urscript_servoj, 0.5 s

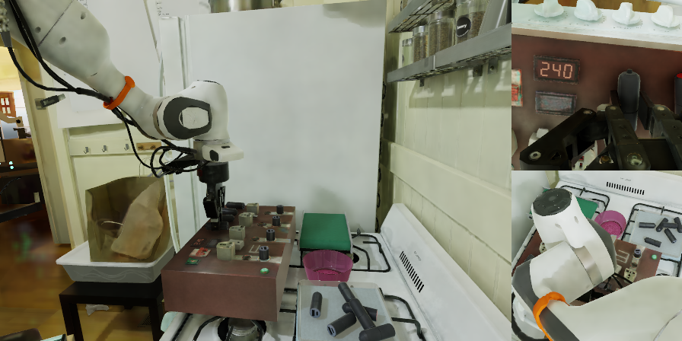R joints 0 -4 21 -132 2 127 49, 467 188 136, 0 0 -100, 49 87 0, 21. Camera 278 -530 420, 38 90 -20, 92 -39 -4
servoj([0.0079, -0.0705, 0.3665, -2.2996, 0.0268, 2.2251, 0.8496])
rq_move(192)

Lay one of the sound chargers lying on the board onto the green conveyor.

servoj([0.0077, -0.1254, 0.3615, -2.2661, 0.0442, 2.1413, 0.8354])
rq_move(253)
